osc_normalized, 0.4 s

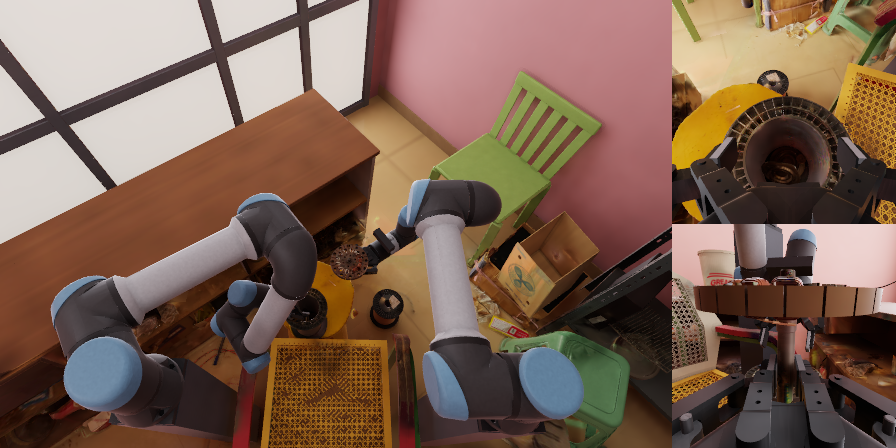R 446 -60 327, -57 82 0, 82 57 -1, 15. L 336 100 290, 20 -57 -80, -94 -34 0, 85. Camera -123 -17 1588, 51 1 -86, 2 -100 0

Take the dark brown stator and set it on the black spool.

[0.005, -0.001, 0.002, 0.000, 0.000, 0.000, 1.00, 0.054, -0.072, 0.128, 0.156, -0.036, -0.336, -1.00]
